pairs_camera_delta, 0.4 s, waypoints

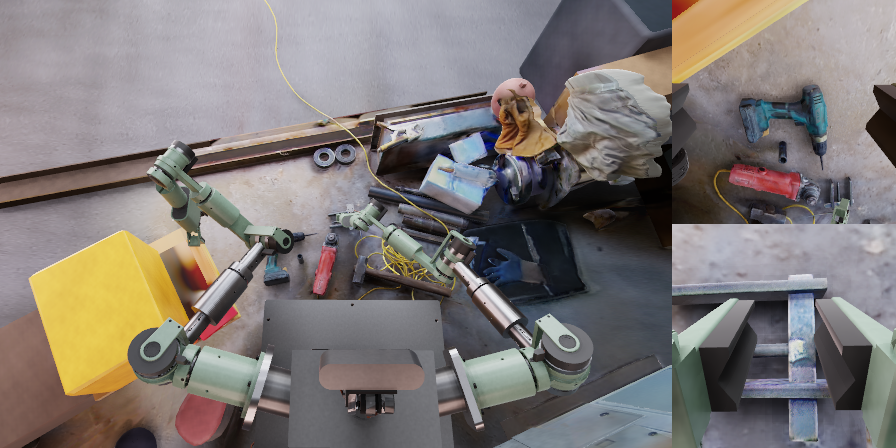R 50 -36 1565, -11 -12 99, 99 -12 9, 29. L -413 14 1153, -3 36 93, -1 -93 36, 75. Camera 1491, 1 -36 -93

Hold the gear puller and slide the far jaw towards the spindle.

R: position x=+14 y=+30 z=-59 rotation rx=-9.7 ry=+4.0 rz=-1.5 grip=+1 | L: position x=+0 y=+0 z=+0
